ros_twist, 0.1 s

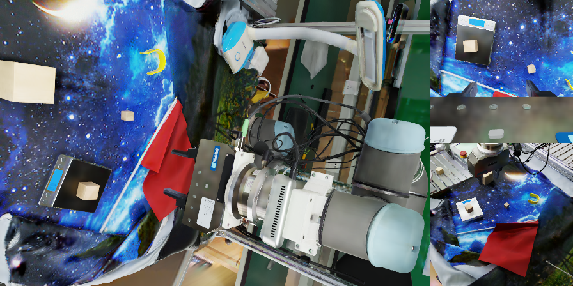R 592 71 212, 5 3 -100, -12 -99 -4, 65. Camera 991 -53 581, -81 11 -58, -59 -17 79

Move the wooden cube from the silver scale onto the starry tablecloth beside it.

twist: {linear: {x: 0.027, y: 0.040, z: -0.032}, angular: {x: -0.01, y: 0.02, z: 0.00}}
gripper: {position: 0.065}
